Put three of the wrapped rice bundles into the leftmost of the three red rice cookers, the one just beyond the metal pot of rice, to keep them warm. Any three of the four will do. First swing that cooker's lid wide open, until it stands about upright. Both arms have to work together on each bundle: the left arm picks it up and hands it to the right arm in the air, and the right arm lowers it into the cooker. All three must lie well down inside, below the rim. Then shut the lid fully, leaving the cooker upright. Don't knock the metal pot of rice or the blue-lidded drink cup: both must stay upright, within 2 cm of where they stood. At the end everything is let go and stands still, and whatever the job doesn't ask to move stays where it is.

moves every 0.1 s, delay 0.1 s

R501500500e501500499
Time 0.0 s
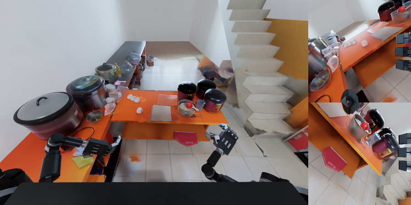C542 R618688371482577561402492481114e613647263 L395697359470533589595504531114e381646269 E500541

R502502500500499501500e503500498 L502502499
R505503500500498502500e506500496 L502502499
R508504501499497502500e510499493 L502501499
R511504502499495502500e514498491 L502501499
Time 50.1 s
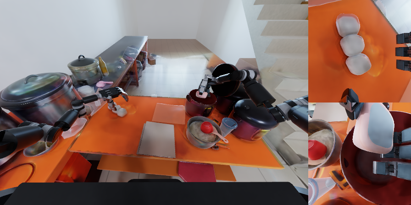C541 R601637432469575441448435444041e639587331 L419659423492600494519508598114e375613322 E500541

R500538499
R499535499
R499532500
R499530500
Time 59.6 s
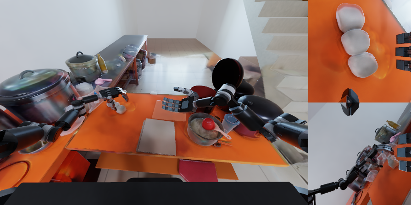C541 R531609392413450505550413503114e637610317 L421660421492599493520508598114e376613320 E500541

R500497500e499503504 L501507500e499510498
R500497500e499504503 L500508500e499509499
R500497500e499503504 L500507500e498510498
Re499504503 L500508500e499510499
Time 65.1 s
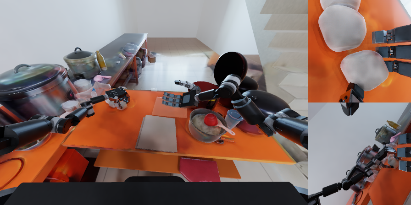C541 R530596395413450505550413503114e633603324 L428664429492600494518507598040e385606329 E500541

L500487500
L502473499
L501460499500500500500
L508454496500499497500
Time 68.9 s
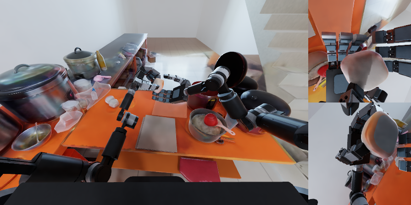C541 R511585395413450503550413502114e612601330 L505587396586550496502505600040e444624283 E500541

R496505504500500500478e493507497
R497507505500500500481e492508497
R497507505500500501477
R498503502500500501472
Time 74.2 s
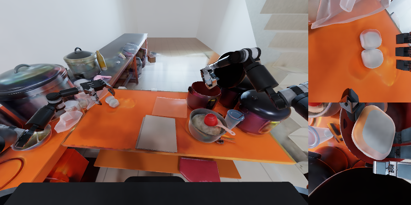C541 R611612431540577451448475418040e632570334 L395637418493600493514508599114e350607314 E500541

R501541500
R501536500
R501531500
R500531499
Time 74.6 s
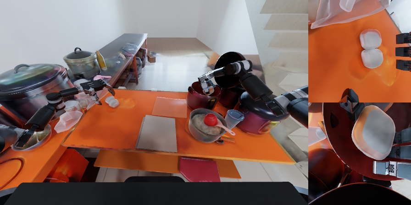C541 R612629432541576450448475418040e634578333 L395637418493600493514508599114e350607314 E500541

R500533499
R501528500
R501523500
R500516499
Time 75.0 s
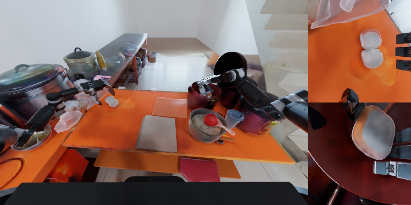C541 R612641431541576450448475418040e634583332 L395637418493600493514508599114e350607314 E500541

R500511499
R501505500
hold
hold
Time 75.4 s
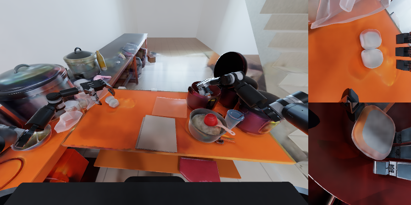C541 R612644431541576450448475418040e634585331 L395637418493600493514508599114e350607314 E500541

hold
R500502500
R500503500
R500503500
R500503500
R500503500
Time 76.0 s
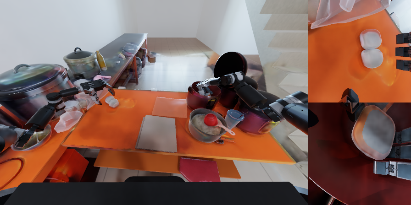C541 R612645432541577451448475418040e634585331 L395637418493600493514508599114e350607314 E500541

R501503500
hold
R500502499
R500502500
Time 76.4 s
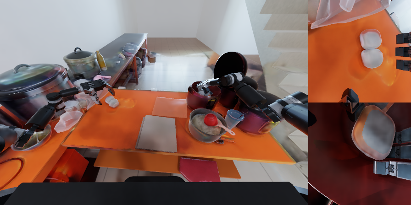C541 R612646431541576450448475418040e634586331 L395637418493600493514508599114e350607314 E500541

R500503500
R500503500
R501503500
R500503500
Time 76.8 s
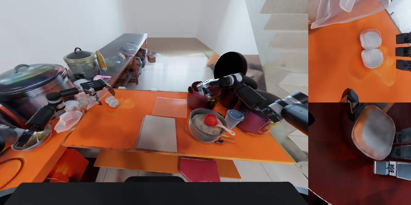C541 R612647431541576450448475418040e634586331 L395637418493600493514508599114e350607314 E500541

hold
R500502499
R500503499
R501503500
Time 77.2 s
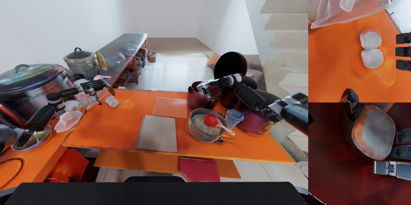C541 R612648431541577450448475418040e634587331 L395637418493600493514508599114e350607314 E500541

R500503500
R500503500
R500503500
hold
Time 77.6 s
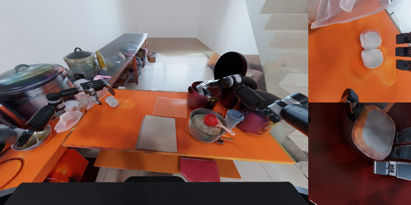C541 R612649431541577451448475418040e634587331 L395637418493600493514508599114e350607314 E500541

R500502500
R500503500
R501503500
R500503500
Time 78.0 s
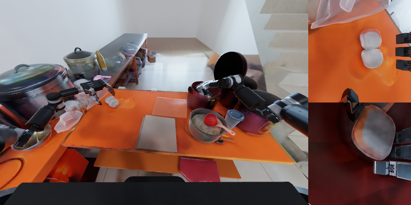C541 R613650431541576451448475418040e634587331 L395637418493600493514508599114e350607314 E500541

R500503499
R500502499
R500500500
R500500500
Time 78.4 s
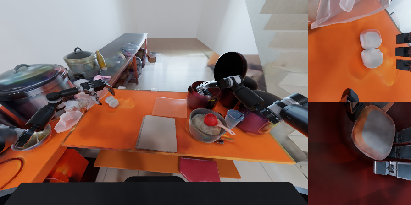C541 R613651431542577451448476418040e634588330 L395637418493600493514508599114e350607314 E500541

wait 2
R500498500500500500529
R500495500500500500529
R500493499500500500522
R500491498500500500514
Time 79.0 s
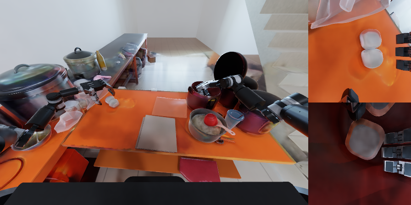C541 R612649431541577451448475418073e634587331 L395637418493600493514508599114e350607314 E500541

R501490498
R501490499
R501483500
R500476500
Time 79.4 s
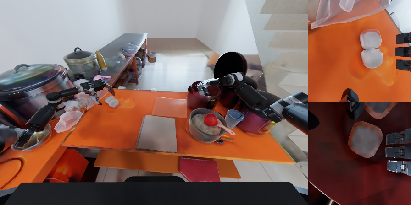C541 R612645430541577451448475418081e635585331 L395637418493600493514508599114e350607314 E500541

R500465500
R500457501
R501448501
R500442501
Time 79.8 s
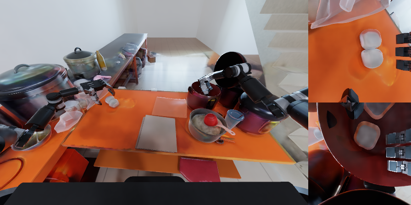C541 R613628431541576450448475418081e635578332 L395637418493600493514508599114e350607314 E500541

R495442500500501502500
R491444498499502503500
R479450492497506508534
R466455487496510513534
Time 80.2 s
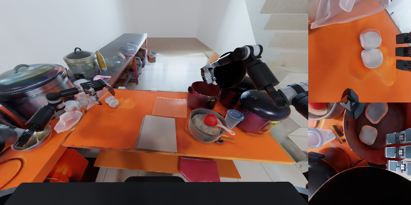C541 R609604430536578448446471421093e630566335 L395637418493600493514508599114e350607314 E500541

R455462481494513517509
R448469476493516520500
R449472476493515519500
R451474477493514519500
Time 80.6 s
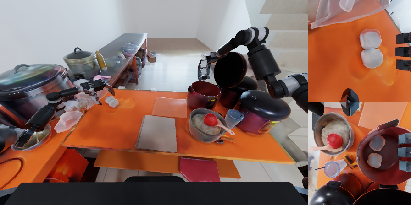C541 R589589421500577436442448437114e623557337 L395637418493600493514508599114e350607314 E500541

R452477478493516520500
R453480478492516521500
R460490481492515521500
R468499484492515520500
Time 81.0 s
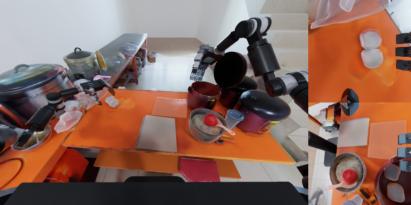C541 R567579412460563434450424458114e621557337 L395637418493600493514508599114e350607314 E500541

R473507486492516520500
R476514487492517522500
R477516488491517523500e523534493
R478517488491517522500e522533491
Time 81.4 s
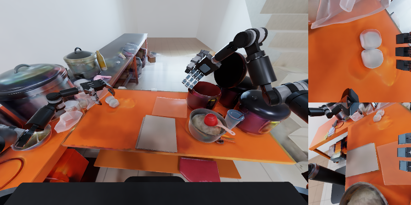C541 R554581406426535443471406480114e626569336 L395637418493600493514508599114e350607314 E500541

R479516487492516521500
R479516488492515520500
R478516488492516521500
R477516487492517522500
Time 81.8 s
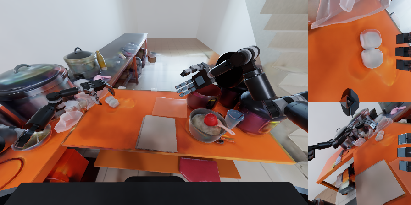C541 R544587402407499463502400496114e633583332 L395637418493600493514508599114e350607314 E500541

R476517487492517522500
R475517488492517522500
R479515489493514518500
R483513490494511515500
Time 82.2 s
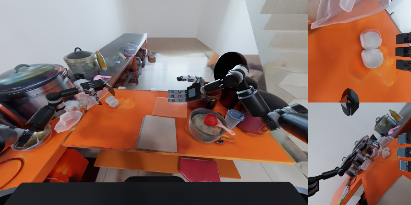C541 R534593397407464492536407503114e635597327 L395637418493600493514508599114e350607314 E500541

R487509493496508511500
R491506495498504506500
R496503498499502503500
hold
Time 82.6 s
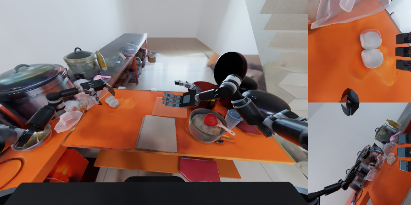C541 R530596395413451504549413503114e632605324 L395637418493600493514508599114e350607314 E500541

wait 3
B499505495
B498509491
B498514487
B497517485
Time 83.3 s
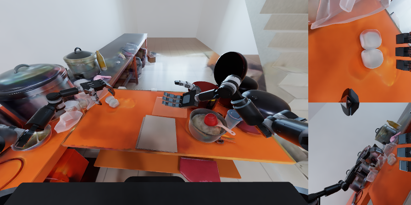C541 R529596394413450505550413503114e632605323 L395637418493600493514508599114e350607314 E500541

B496518483
B495519482
B495519482
B495519482
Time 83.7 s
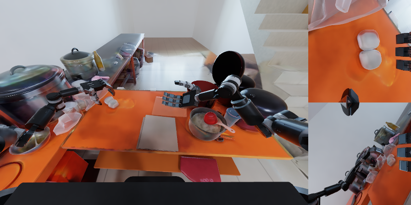C541 R527593396413450505550413503114e630602325 L392635420493600493514508599114e348604315 E500541

B496518482
B496518482
B496518482
B495518482
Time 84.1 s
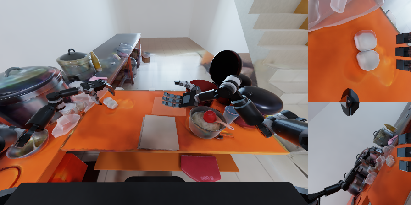C542 R527596394413450503550413504114e631606325 L392638416493600493512508599114e349607311 E500541

B495518482
B495518482
B495518482
B495518482
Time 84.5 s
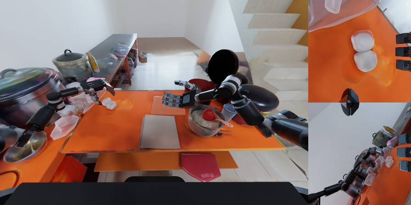C541 R530597394413450504550413504114e633606324 L395638417493600493513508599114e352608312 E500541

B495519482
B495519482
B495519482
B496518482
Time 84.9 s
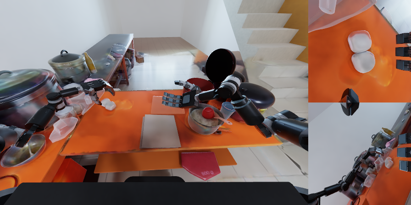C542 R533596394413450503550413504114e636606325 L398638416493600493512508599114e355607311 E500541

B496518482
B496518482
B495518482
B495518482
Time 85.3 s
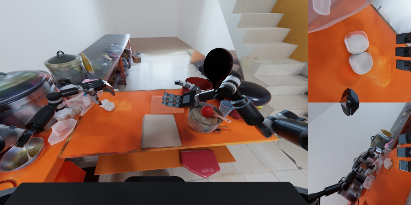C541 R528592395413450505550413503114e630601323 L393634419493600493514508599114e348603315 E500541

B495518482
B496513487
B497509491
B498505494
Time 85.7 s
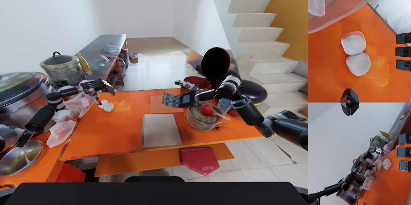C542 R529598393413450504550413503114e632607323 L395639416493600493513508599114e351609311 E500541

hold
hold
hold
hold
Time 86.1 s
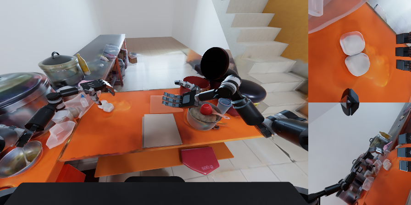C542 R529598392413450503550413504114e633607322 L394640414493600493512508599114e351609309 E500541

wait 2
L500507500
L500514501
L500524501
L500532502500499501500
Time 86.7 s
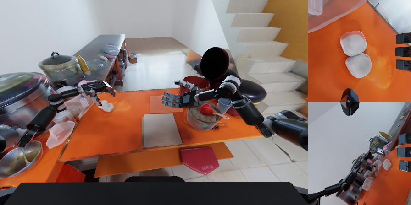C542 R529598392413450503550413504114e633607322 L394644414493599493512508599114e353610309 E500541

L501534501
L501534500
L501529500
L502523499
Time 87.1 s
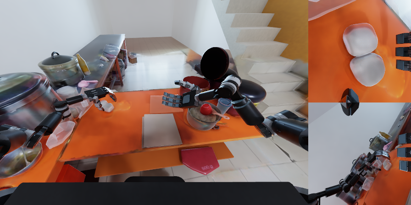C542 R529598392413450503550413504114e633607322 L394657414491599493511508599114e358614310 E500541

L500500500 B500500500
L500500500500500500500
L498499506
hold
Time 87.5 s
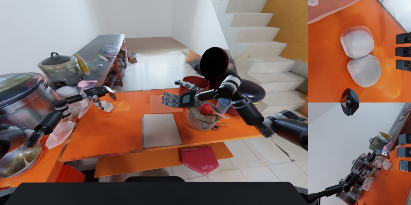C542 R529598392413450503550413504114e633607322 L392656416491599495511506599114e358613310 E500541

hold
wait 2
L500501499500500501500
L500502499500500502500
L500502499500500503500
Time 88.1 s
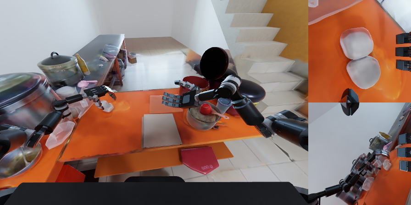C542 R529598392413450503550413504114e633607322 L393655416491599495510506599114e358613310 E500541

L500503499500500504500
L500503499500500503500
L500502499500500503500
L500502499500500503500
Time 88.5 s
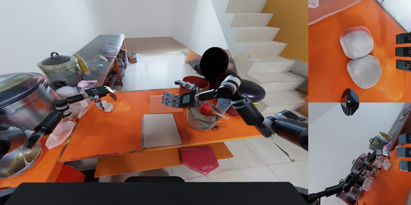C542 R529598392413450503550413504114e633607322 L393656416487599495510506599114e358614309 E500541

L500503499500500503500
L500503499500500503500
L501502499501500503500
L501503499501500504500
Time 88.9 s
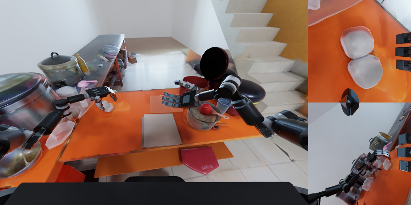C542 R529598392413450503550413504114e633607322 L394657416482598495510506599114e357614309 E500541

L500503499500500503500
L500503499500500503500
L500502499500500503500
L500502499500500503500
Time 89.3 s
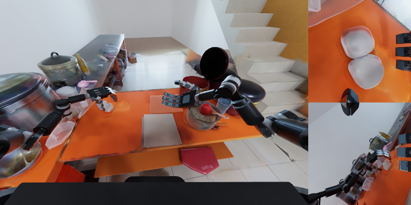C542 R529598392413450503550413504114e633607322 L394658415478597496510507599114e356614308 E500541

L500503499500500503500
L500502499500500503500
L500502499500500503500
L500502499500500504500
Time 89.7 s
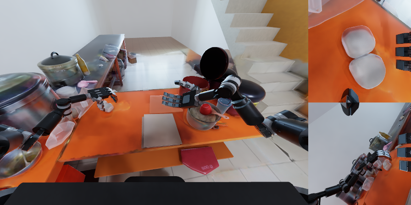C542 R529598392413450503550413504114e633607322 L394659415474596496510507599114e355614307 E500541

L501503499500500504500
L500503500501500503500
L500502499501500503500
L501502499500500503500
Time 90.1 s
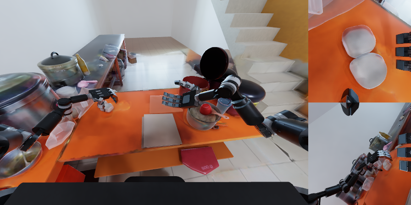C542 R529598392413450503550413504114e633607322 L395660415469595496510507599114e355614307 E500541

L501503499500501503500
L500503499500501503500
L500502499500500503500
L501502499500500503500
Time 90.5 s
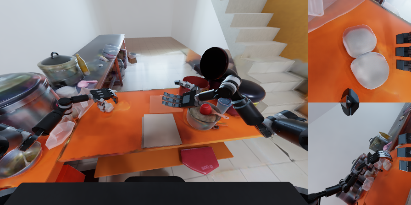C542 R529598392413450503550413504114e633607322 L395661414465594496510508599114e354613307 E500541

hold
hold
hold
hold
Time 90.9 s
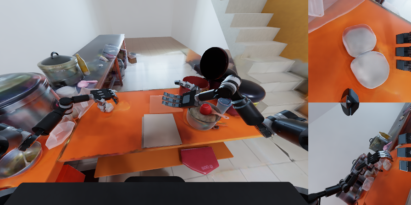C542 R529598392413450503550413504114e633607322 L395661414463593496510508599114e354613307 E500541

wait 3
L502503503500500500480
L505505506500499501480
L507505507500499500485
L508506507500500500482
L508504507500500500491
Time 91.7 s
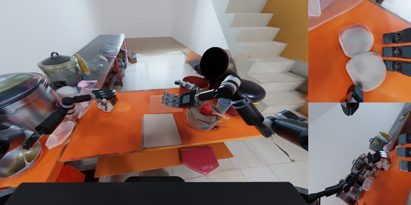C542 R529598392413450503550413504114e633607322 L397663417463593496509508599076e357614309 E500541

L509502506500500500487
L510502504500500500492
L511502503500500500490
L511501502500500500487
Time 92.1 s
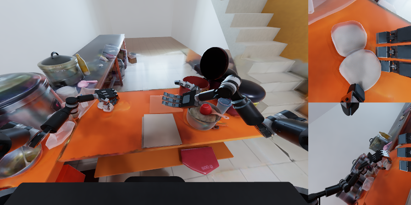C542 R529598392413450503550413504114e633607322 L401664419463593496509508599054e361614311 E500541

L512500501501500500485
L507500500
hold
hold
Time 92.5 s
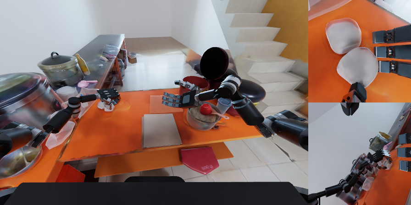C542 R529598392413450503550413504114e633607322 L404664420462593497509507599039e363615311 E500541

hold
L500501500499500500492
L500501500499500500492
hold
